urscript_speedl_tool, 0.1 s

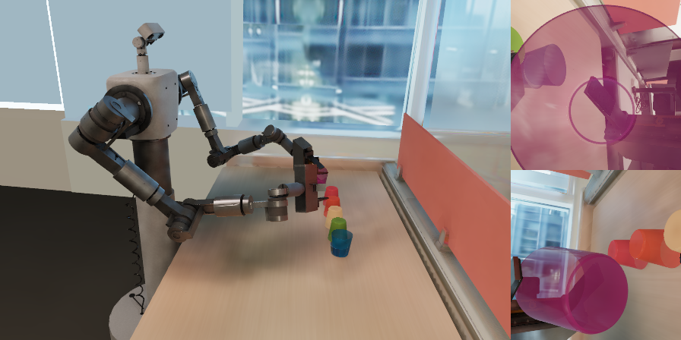R 261 577 1409, 62 24 75, 3 95 -32, 88. L 262 577 1522, 46 24 -86, -8 -95 -31, 77. Camera 808, 0 34 94, 100 0 0

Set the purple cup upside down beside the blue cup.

speedl(in_tool([0.012, -0.042, -0.032, 0.47, 0.16, 0.47]), a=5) # right
rq_move(16) # right
speedl(in_tool([0.000, 0.042, 0.033, -0.49, 0.08, -0.48]), a=5) # left
rq_move(92) # left
